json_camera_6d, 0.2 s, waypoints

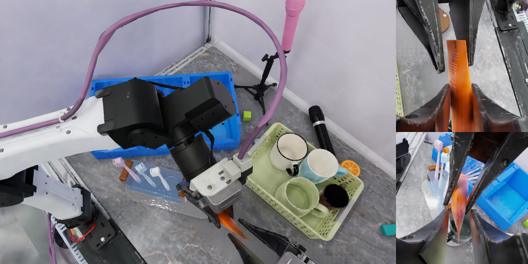R 64 158 400, -76 -54 37, 61 -79 11, 24. L 44 145 427, 50 87 1, -83 48 -27, 20. Camera 767, 0 -46 -89
{"right": {"position": [0.064, 0.158, 0.400], "rotation": [-0.233, -0.305, -0.924, 0.607, -0.788, 0.107], "gripper": 0.024}, "left": {"position": [0.044, 0.145, 0.427], "rotation": [0.240, -0.129, -0.962, -0.834, 0.480, -0.272], "gripper": 0.020}}

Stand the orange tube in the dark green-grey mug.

{"right": {"position": [0.063, 0.155, 0.396], "rotation": [-0.231, -0.299, -0.926, 0.606, -0.788, 0.103], "gripper": 0.022}, "left": {"position": [0.044, 0.145, 0.427], "rotation": [0.239, -0.130, -0.962, -0.835, 0.479, -0.272], "gripper": 0.000}}
